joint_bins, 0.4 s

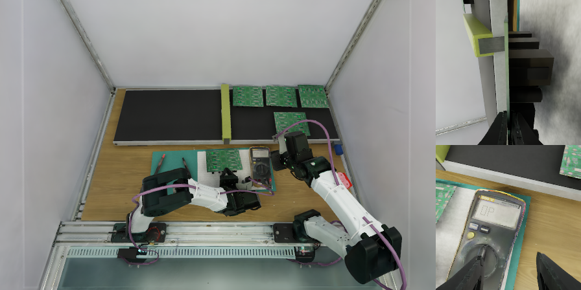R joints 20 56 42 -37 2 3, 261 -217 155, 60 17 -78, 27 -96 0, 39. L joints -78 117 62 -17 -70 21, 231 -28 69, 94 8 -33, -33 -2 -94, 2. Camera -164 7 950, 51 0 -86, 0 -100 0

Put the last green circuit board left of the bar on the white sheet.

128 128 128 128 128 128 108 128 128 127 128 128 128 50
